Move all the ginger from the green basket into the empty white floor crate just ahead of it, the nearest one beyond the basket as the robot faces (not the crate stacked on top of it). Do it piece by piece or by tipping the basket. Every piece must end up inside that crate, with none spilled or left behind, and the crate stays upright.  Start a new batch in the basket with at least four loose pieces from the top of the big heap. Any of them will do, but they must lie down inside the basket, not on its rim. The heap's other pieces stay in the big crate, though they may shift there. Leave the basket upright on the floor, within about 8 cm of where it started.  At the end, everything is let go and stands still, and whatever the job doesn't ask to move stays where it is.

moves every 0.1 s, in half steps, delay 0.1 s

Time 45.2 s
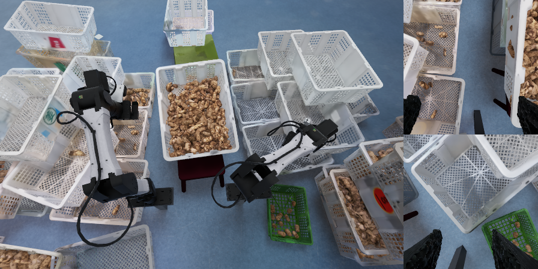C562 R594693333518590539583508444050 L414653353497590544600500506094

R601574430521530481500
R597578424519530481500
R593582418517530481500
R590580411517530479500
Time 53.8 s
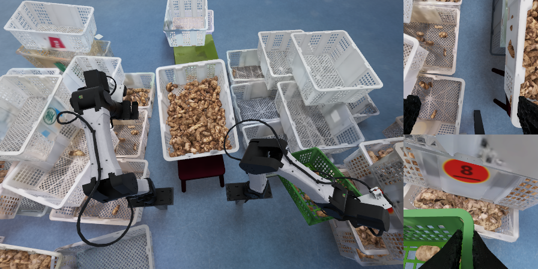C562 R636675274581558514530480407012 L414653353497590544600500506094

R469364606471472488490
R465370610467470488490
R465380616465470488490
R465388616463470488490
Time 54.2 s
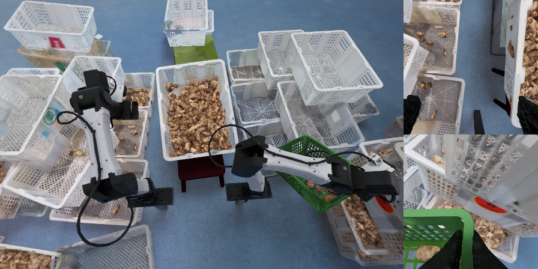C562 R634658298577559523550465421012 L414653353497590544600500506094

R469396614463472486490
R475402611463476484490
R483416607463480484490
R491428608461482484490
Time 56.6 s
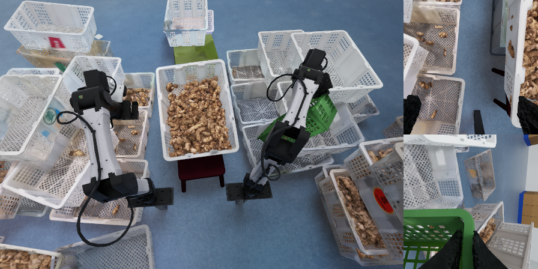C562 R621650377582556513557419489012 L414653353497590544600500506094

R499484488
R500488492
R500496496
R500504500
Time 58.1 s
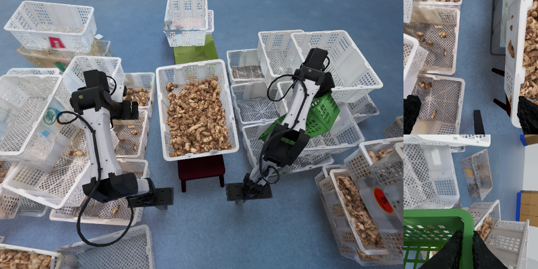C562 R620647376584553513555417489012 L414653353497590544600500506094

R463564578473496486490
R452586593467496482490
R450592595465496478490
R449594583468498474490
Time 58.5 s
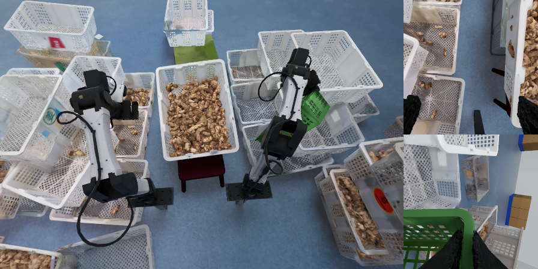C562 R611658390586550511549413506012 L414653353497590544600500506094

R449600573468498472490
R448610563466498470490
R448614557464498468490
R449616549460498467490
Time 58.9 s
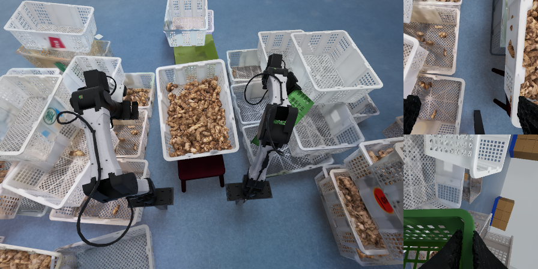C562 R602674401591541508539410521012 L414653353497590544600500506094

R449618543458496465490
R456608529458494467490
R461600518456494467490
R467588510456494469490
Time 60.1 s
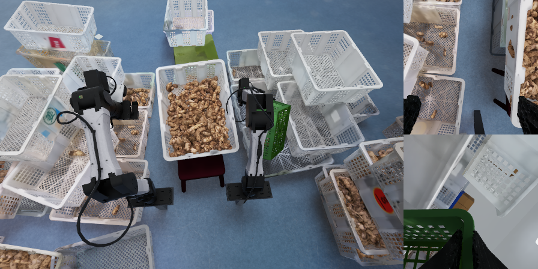C562 R590705410598521507513422561012 L414653353497590544600500506094

R487564479443496482490
R489564477443496482490
R490560475443496482490
R490554475449496485490
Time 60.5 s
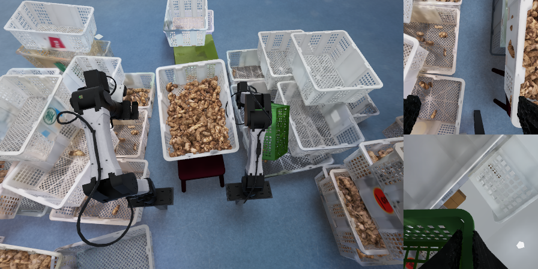C562 R589710409598518505508435575012 L414653353497590544600500506094

R489550477453496485490
R489544479461498488490
R489540479467498488490
R491538481473500490490
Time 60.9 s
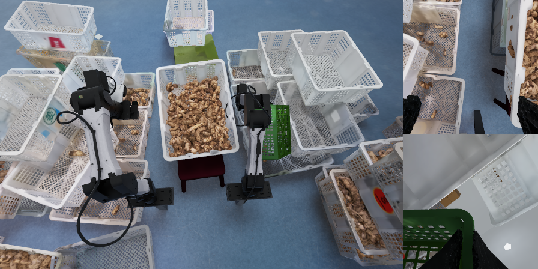C562 R589712408599516505506441581012 L414653353497590544600500506094

R491536481475500490490
R489536481477500491490
R489534483479500491490
R491530483480500493490
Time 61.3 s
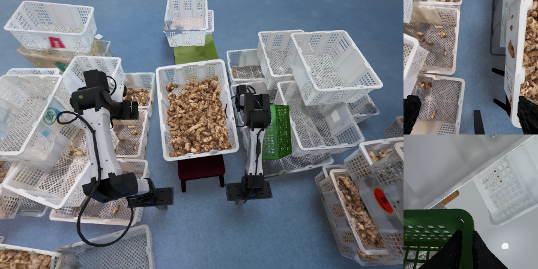C562 R588715408599514505504444583012 L414653353497590544600500506094

R495518486484500495490
R501504488490500495490
R502500492494500498490
R502500496
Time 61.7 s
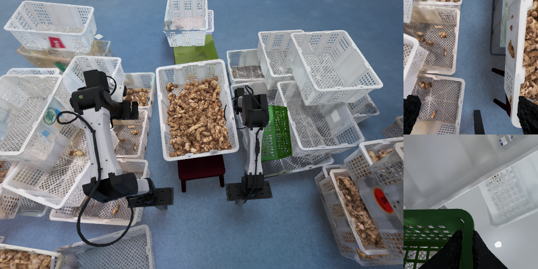C562 R588717406599512504503450587012 L414653353497590544600500506094

R502494504
R502494506
R502494506
R500494504
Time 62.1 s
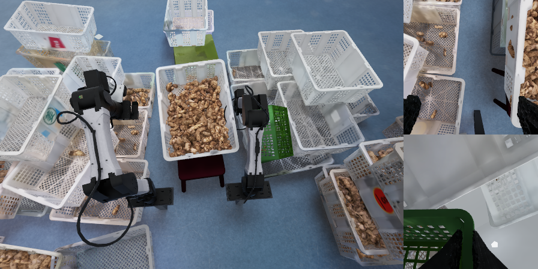C562 R588717406599512504502451587012 L414653353497590544600500506094

R500494502
R500496502
R500496502
R500496502
R500496502
R502488496508500506490
R502478492511502511490
R503460482521502519490
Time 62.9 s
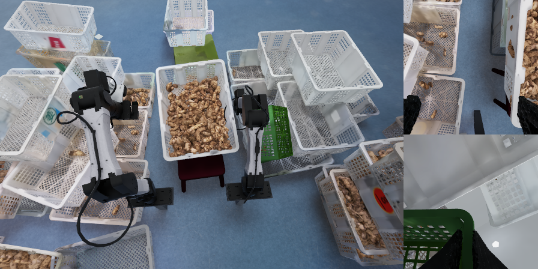C562 R588717406599512504503449586012 L414653353497590544600500506094

R504444474526502528490
R504430466532502536490
R508428460534504538490
R513436453534508540490
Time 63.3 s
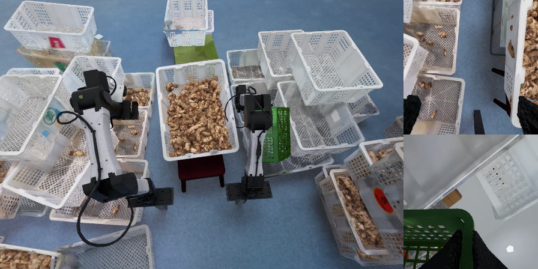C562 R588705403597522507510435576012 L414653353497590544600500506094

R517442449533508542490
R524436439537512544490
R528424432541514547490
R541410422549518545490
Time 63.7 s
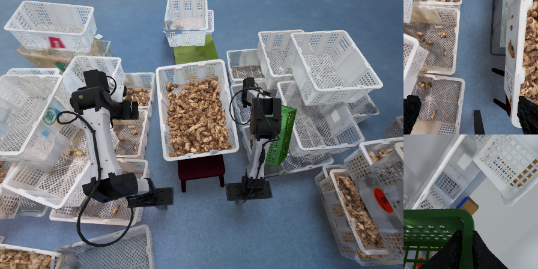C562 R593689394592538507528422556012 L414653353497590544600500506094

R549406415553520545490
R558414403553522543490
R562422400556524542490
R563434394556524540490
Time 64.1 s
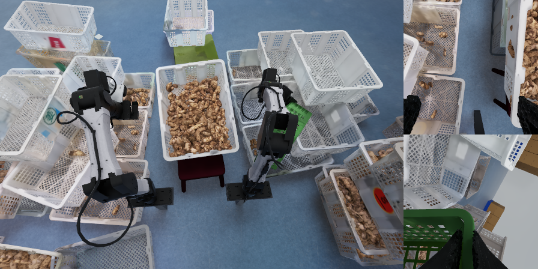C562 R606670378587549507546415526012 L414653353497590544600500506094

R563442390558524538490
R559452383560524536490
R555458383564524532490
R548468381566524530490
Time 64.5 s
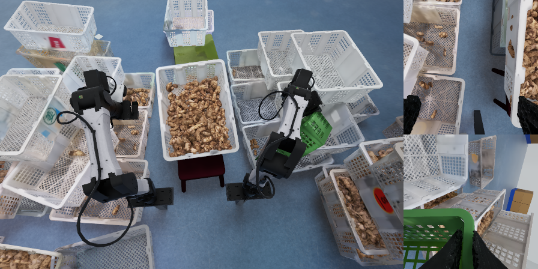C562 R618660357583556504556417497012 L414653353497590544600500506094

R541476382568524528490
R533488382568524526490
R527496381571524524490
R519506383571524520490
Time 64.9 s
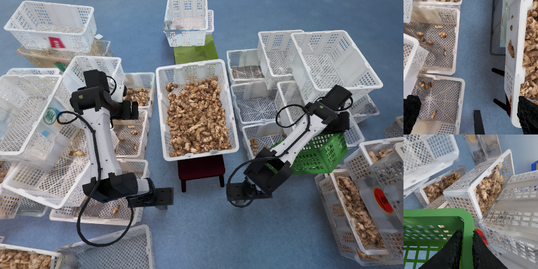C562 R628656329578562499557428462012 L414653353497590544600500506094

R515510387571524516490
R511518394569522512490
R510522398570522508490
R512532403568522502490
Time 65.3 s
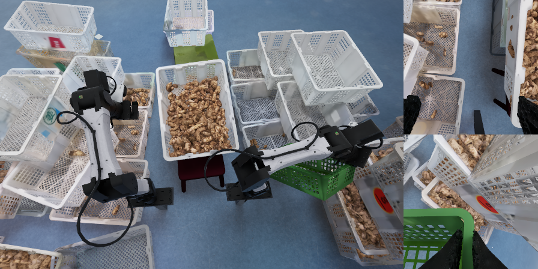C562 R630661299572569494548444432012 L414653353497590544600500506094

R518534407568522494490
R529544414569520486490
R545544419567520478490
R555560427564516474490
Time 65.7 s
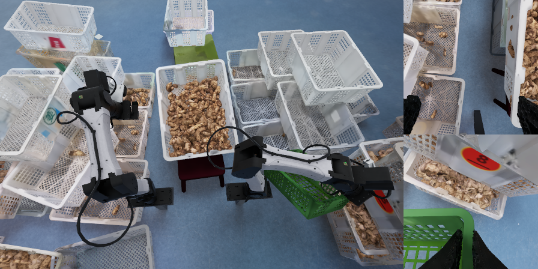C562 R627673274566575493530465411012 L414653353497590544600500506094

R560576432560514472490
R554588439556510469490
R552588441550510469490
R548590445544506467490
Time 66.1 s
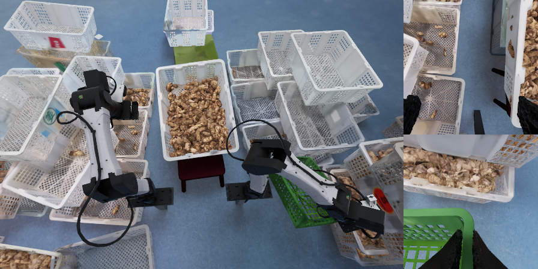C562 R628698257564577498512488401012 L414653353497590544600500506094

R543594449540504466490
R541600454536500466490
R539606458532498466490
R542608467528494464490
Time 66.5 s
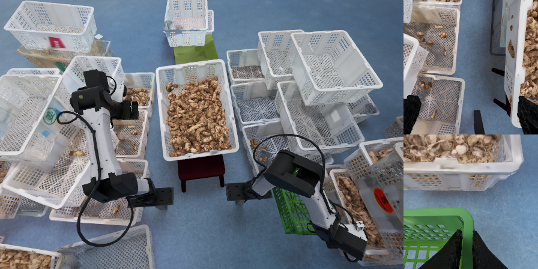C562 R627723246564577503503501400012 L414653353497590544600500506094

R544612473524492461490
R551614483523488459490
R557614490519486459490
R568606498517484457490
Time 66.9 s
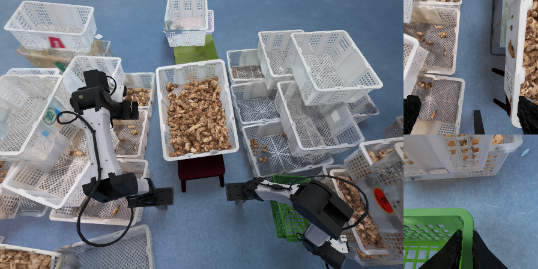C562 R626749243565576509501511401012 L414653353497590544600500506094

R582592495511484453490
R584566497509486452490
R576552507511488457490
R561528516512490463490
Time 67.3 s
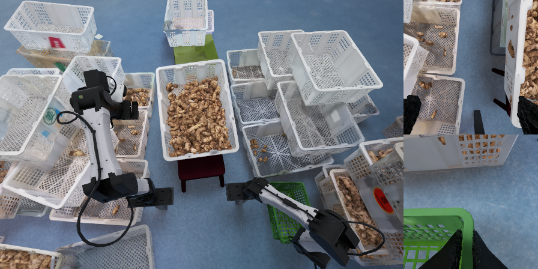C562 R632771240570571509504509400012 L414653353497590544600500506094

R553514525514488467490
R542494531516488471490
R536482530518488475490
R532476530519490477490
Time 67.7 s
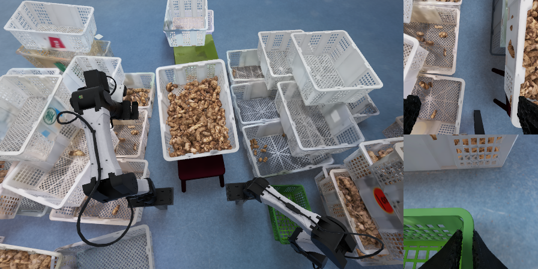C562 R634775240573568508504507400012 L414653353497590544600500506094

R528478530521490477490
R528478532521488477490
R526478532521488479490
R522480531519488481490
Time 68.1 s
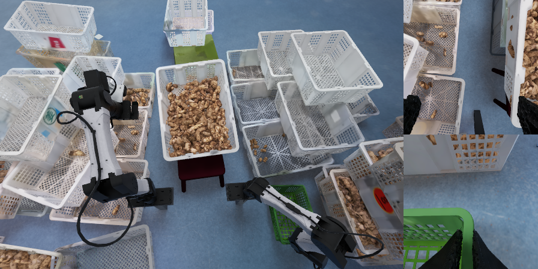C562 R636774240575565509505509400012 L414653353497590544600500506094

R516484531517488485490
R510486529515490487490
R506490524511490491490
R505490518508492493490
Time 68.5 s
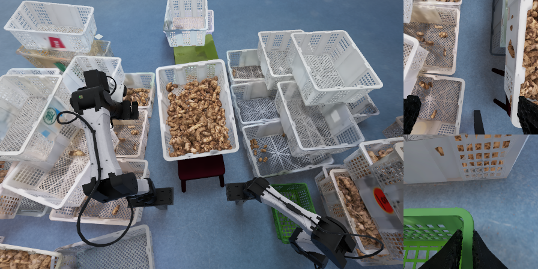C562 R637773242578561514507513401012 L414653353497590544600500506094

R503494512504494496490
R502496506
hold
hold
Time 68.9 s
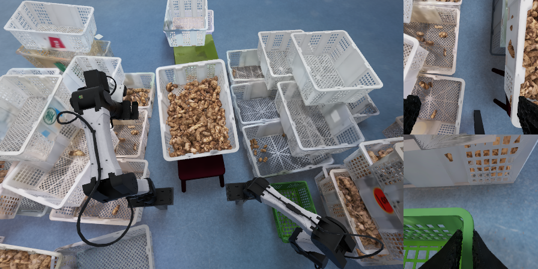C562 R638772243579559517510515402012 L414653353497590544600500506094

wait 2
R498514498
R498524498
R498528500
R494530502
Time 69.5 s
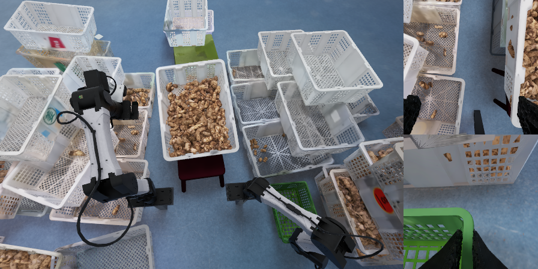C562 R638774243578559518510516402012 L414653353497590544600500506094

R496524500
R500520496
R502514496
R500514496
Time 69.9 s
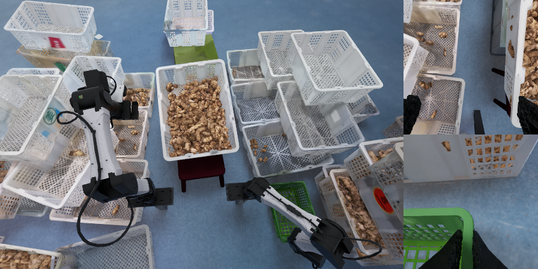C562 R638777244578560518510516402012 L414653353497590544600500506094

R500516498
R500516498
R498510498498500498521
R498506498498500500521
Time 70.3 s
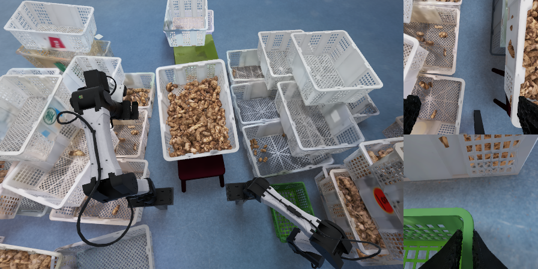C562 R638779244578560518510517402014 L414653353497590544600500506094

R500502496496500500517
R498504494
R498504494
R498504494
R498504494
R498504494
R496506496
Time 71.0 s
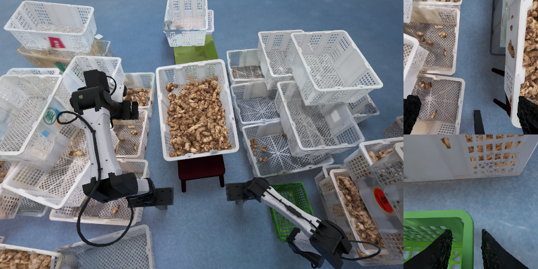C562 R638779244579559519511517402031 L414653353497590544600500506094

R496506496
R496506496
R496504498
hold
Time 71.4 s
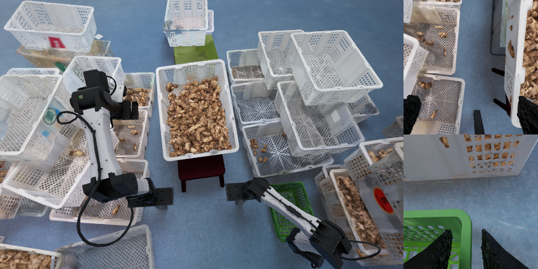C562 R638779243578560517510515402031 L414653353497590544600500506094

hold
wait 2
R496480498
R492458496
R482418503502498504512
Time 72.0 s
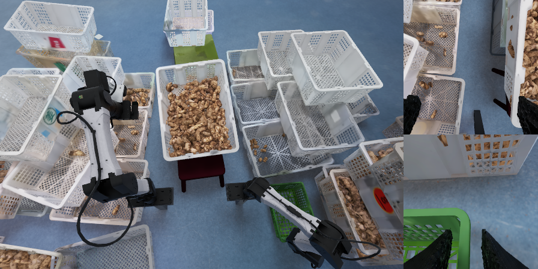C562 R637780244578560518510515402031 L414653353497590544600500506094

R480374507502496506512
R467358542499490516512
R451370583500486526506
R428400628505482540500
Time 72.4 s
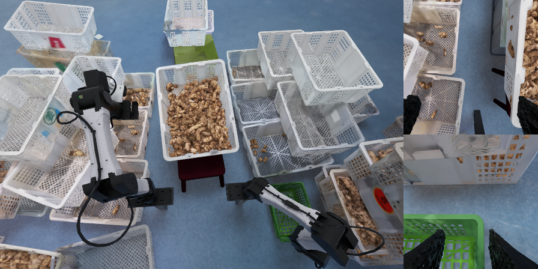C562 R632757251573565519514513402047 L414653353497590544600500506094

R420420655509478549500
R416426657507476549500
R412424651503478548500
R406426650503480550500
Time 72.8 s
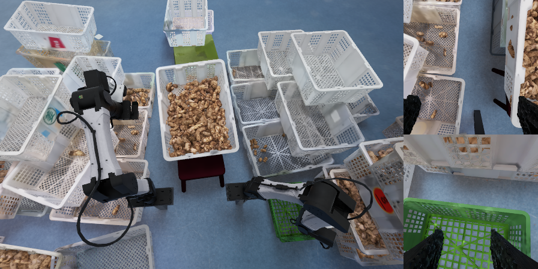C562 R625742276557577529529514405047 L414653353497590544600500506094

R400428652501482552500
R391432647501484552500
R381436643501486554500
R370438632499488556500
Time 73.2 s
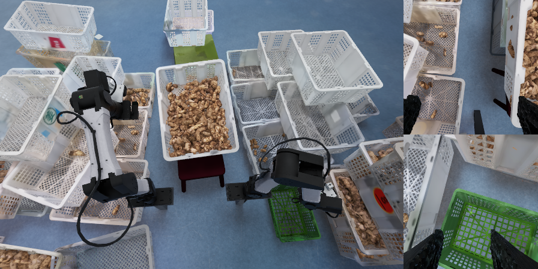C562 R616728301541584535544516412047 L414653353497590544600500506094

R364434626495490554500
R367422612491492548500
R373408602487492541500
R370404588486494537500
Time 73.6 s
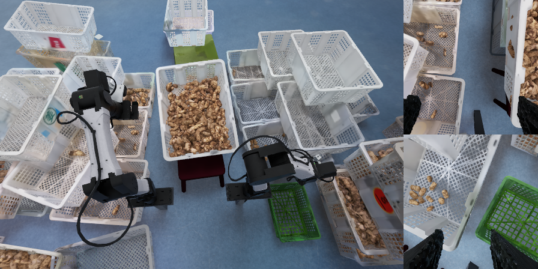C562 R599715325520590538557520420047 L414653353497590544600500506094

R365406580484494535500
R358406567482496531500
R356406557480496529500
R355406547480496525500
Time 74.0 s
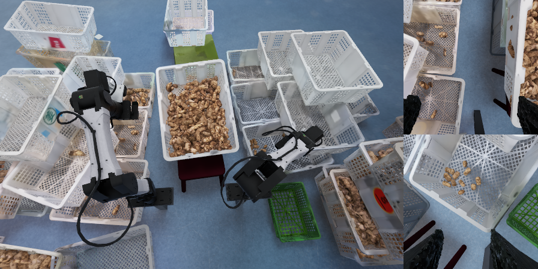C562 R582702342506593536566523429047 L414653353497590544600500506094

R357404541481498521500
R356412533479498517500
R358420529477498515500
R356430525477500513500
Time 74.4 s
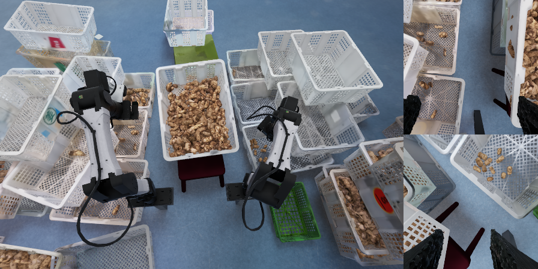C562 R554685357493595532576526441047 L414653353497590544600500506094

R360434523479500509500
R358444523482502505500
R360450525484502503500
R358464525484502499500
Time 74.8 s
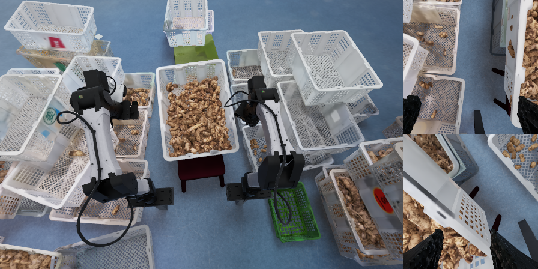C562 R530678366486595526582526448048 L414653353497590544600500506094

R360474527486502497500
R362486525488504495500
R368494524492504496500
R393508519494506494500
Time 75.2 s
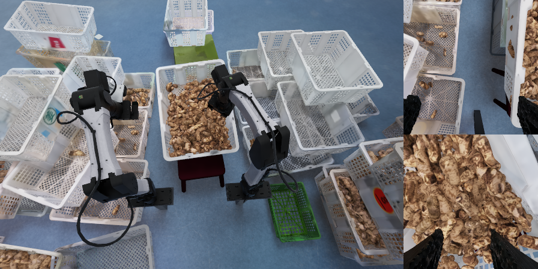C562 R501676374483596521586525455048 L414653353497590544600500506094

R415520517496508494500
R457528511496510494500
R483530511500512496500
R501512510504512496500
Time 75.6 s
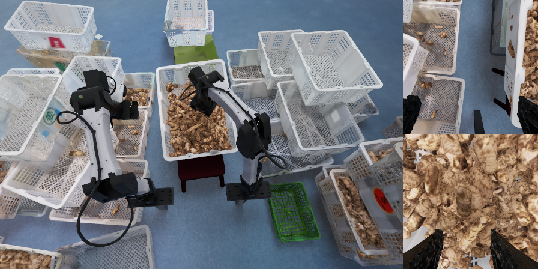C562 R489683376484597518586523455048 L414653353497590544600500506094

R510504507504510496500
R512500499500508496500
R512502495500508496500
R512502495498508494500
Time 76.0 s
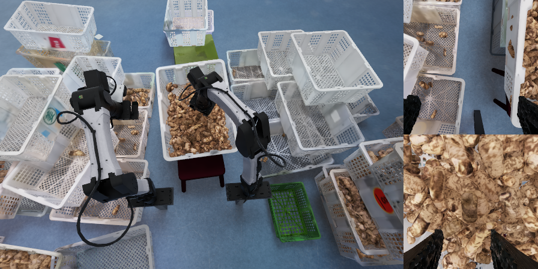C562 R488683378484597520586524454048 L414653353497590544600500506094

R514502493498508494500
R512500493498506496500
R510500493
R509500491
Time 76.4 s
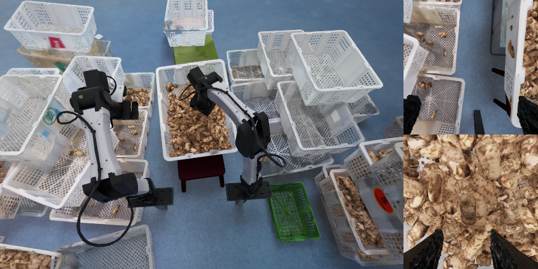C562 R489683378485597520585523452048 L414653353497590544600500506094

R506498492
R504496494
R504496494
R504496494
R502496494
R502494496
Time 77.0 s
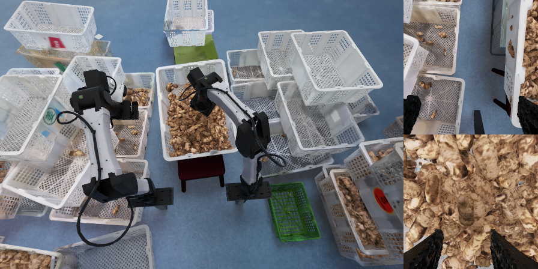C562 R489684377486597520585522452048 L414653353497590544600500506094

R502494496
R500494498
R500494500
R500494500
